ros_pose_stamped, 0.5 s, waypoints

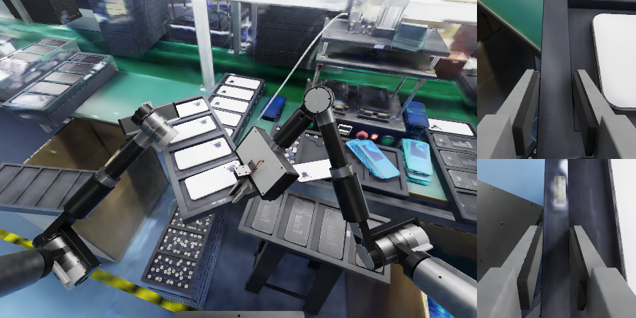R 446 9 159, -24 56 -79, 91 40 0, 15. L 739 280 152, 71 26 -66, 40 -91 7, 19. Base. Head 0 50. Camera 147 -2 653, 65 0 -76, 0 -100 0
right_pose: {position: {x: 0.4462, y: 0.0092, z: 0.1595}, orientation: {x: -0.517, y: -0.793, z: -0.176, w: 0.269}}
right_gripper: {position: 0.0147}
left_pose: {position: {x: 0.7389, y: 0.2802, z: 0.1523}, orientation: {x: -0.889, y: -0.200, z: -0.409, w: 0.052}}
left_gripper: {position: 0.0190}
base: {forward: 0.0000, left: 0.0000, turn_left: 0.000}
head: {pan: 0.000, tilt: 0.873}

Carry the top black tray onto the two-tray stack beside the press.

right_pose: {position: {x: 0.5140, y: 0.1259, z: 0.1160}, orientation: {x: -0.723, y: -0.617, z: -0.248, w: 0.189}}
right_gripper: {position: 0.0000}
left_pose: {position: {x: 0.9078, y: 0.1917, z: 0.1136}, orientation: {x: -0.905, y: 0.058, z: -0.415, w: -0.079}}
left_gripper: {position: 0.0000}
head: {pan: 0.000, tilt: 0.871}
